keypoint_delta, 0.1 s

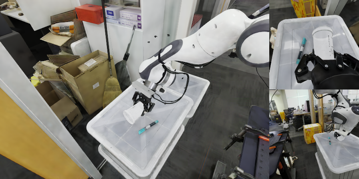R -18 680 512, -46 80 -40, -68 -2 73, 73. Camera 729, -4 70 72, 100 5 0

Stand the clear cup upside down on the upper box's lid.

R493464491546530537546533525
